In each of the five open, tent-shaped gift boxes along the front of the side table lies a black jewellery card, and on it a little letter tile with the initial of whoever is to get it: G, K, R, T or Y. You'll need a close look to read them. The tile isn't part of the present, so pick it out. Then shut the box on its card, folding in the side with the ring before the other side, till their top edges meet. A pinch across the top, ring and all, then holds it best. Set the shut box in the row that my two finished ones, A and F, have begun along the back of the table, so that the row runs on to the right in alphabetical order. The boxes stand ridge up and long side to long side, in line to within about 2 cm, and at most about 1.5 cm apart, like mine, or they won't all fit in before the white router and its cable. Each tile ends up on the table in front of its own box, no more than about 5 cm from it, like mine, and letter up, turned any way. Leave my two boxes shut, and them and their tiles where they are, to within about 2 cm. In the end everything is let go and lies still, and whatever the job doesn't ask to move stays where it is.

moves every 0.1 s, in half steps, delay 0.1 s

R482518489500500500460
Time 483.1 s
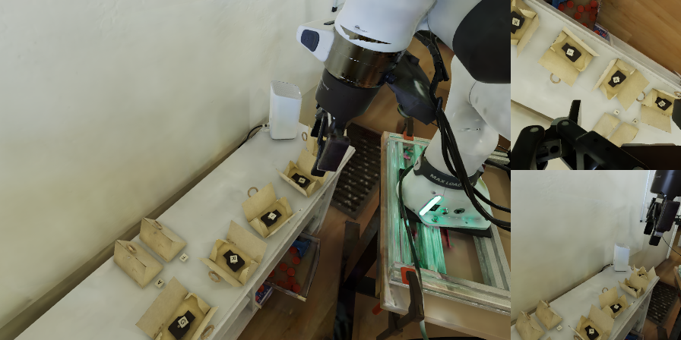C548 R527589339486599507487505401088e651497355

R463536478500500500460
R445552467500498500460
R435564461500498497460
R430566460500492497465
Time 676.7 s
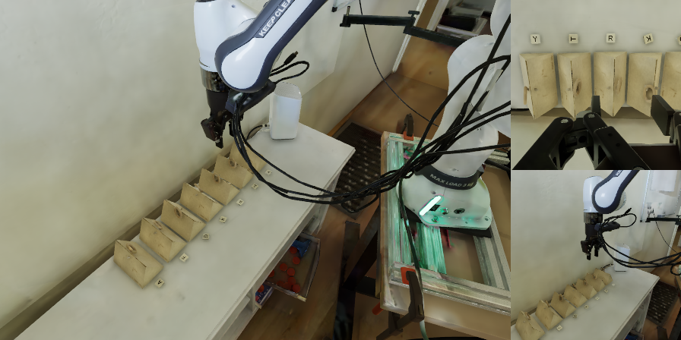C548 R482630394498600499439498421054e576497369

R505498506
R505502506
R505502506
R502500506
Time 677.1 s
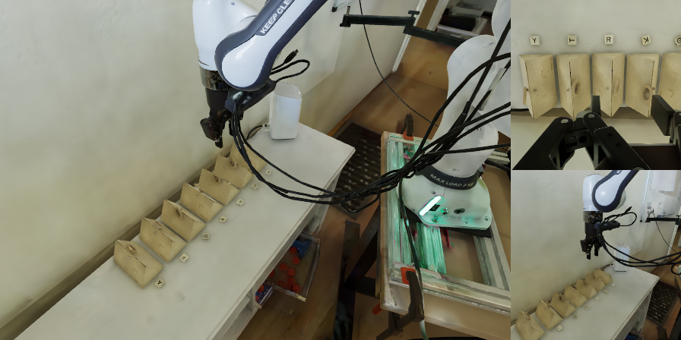C548 R482629394499600499439499421054e577497369

R500500507
R499500506
R496500505
R495500504
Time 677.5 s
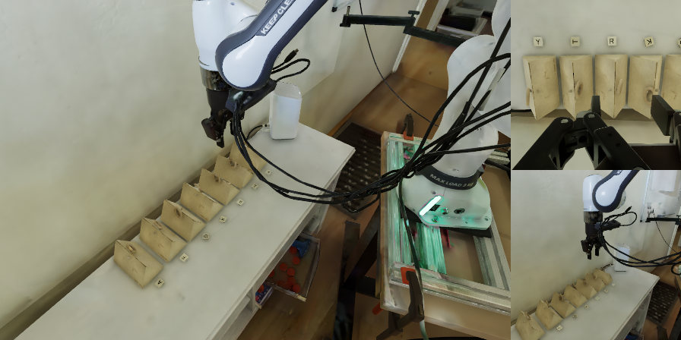C548 R483629394500600500439500421054e577497369

R496500501
hold
hold
hold
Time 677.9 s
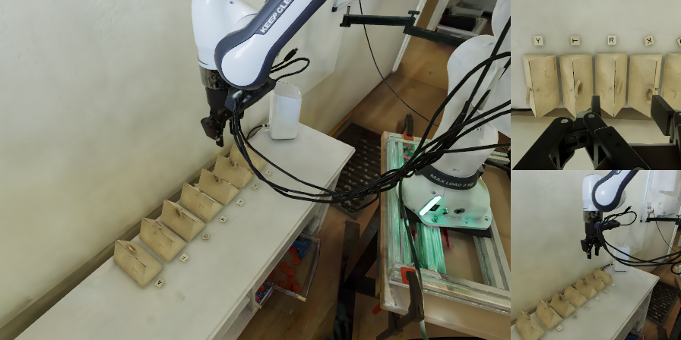C548 R482629395500600500439500421054e577497369

hold
hold
hold
hold
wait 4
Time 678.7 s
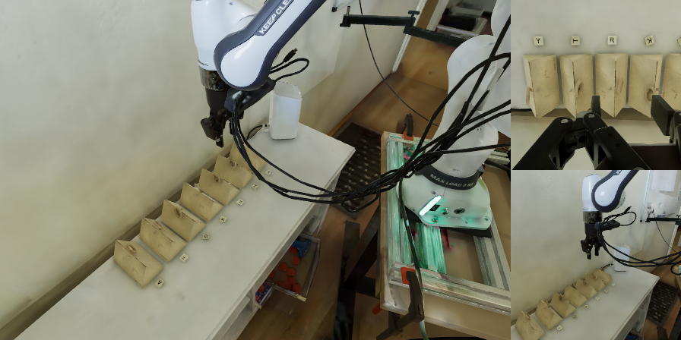C548 R482629395500600500439500421054e576497369

hold
hold
hold
hold
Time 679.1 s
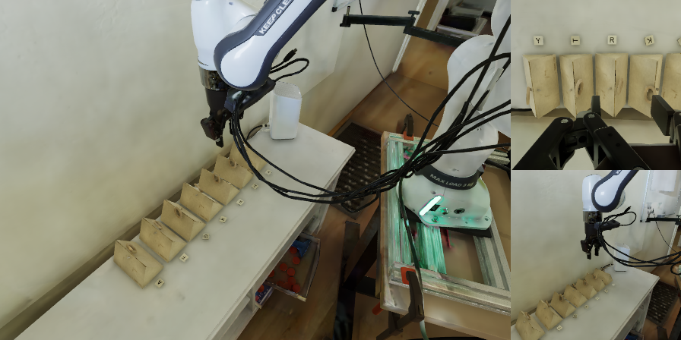C548 R482629395500600500439500421054e576497369

hold
hold
hold
hold
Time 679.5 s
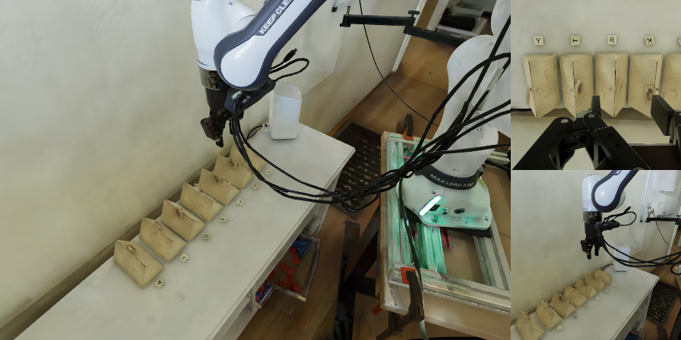C548 R482629395500600500439500421054e576497369

done
